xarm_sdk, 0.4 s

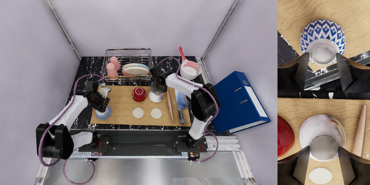R 347 -116 82, 41 0 -91, 0 -100 1, 57. L 214 278 79, 28 -16 -95, -49 -87 0, 55. Camera -121 11 854, 51 1 -86, 0 -100 -1
right.set_servo_cartesian([346.7, -115.9, 82.5, 179.7, -24.4, 0.3])
right.set_gripper_position(555)
left.set_servo_cartesian([213.8, 277.8, 78.5, 179.8, -18.8, -29.4])
left.set_gripper_position(538)

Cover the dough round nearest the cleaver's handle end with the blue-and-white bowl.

right.set_servo_cartesian([346.6, -115.7, 93.0, 179.7, -24.0, 0.3])
right.set_gripper_position(755)
left.set_servo_cartesian([212.3, 277.7, 76.4, 179.8, -18.8, -29.4])
left.set_gripper_position(331)
